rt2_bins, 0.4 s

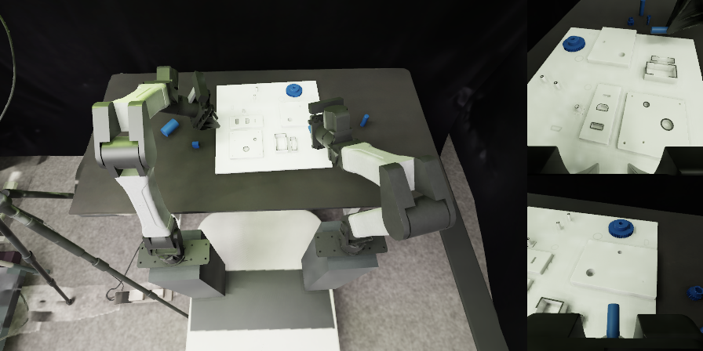R 335 -187 63, 81 16 -57, 19 -98 0, 11. L 405 131 75, 19 -80 -56, -98 -21 -3, 31. Camera -192 2 830, 46 -2 -89, -6 -100 -1

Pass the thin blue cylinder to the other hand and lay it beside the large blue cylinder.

0 137 159 129 128 128 188 255 122 85 127 129 128 85 152
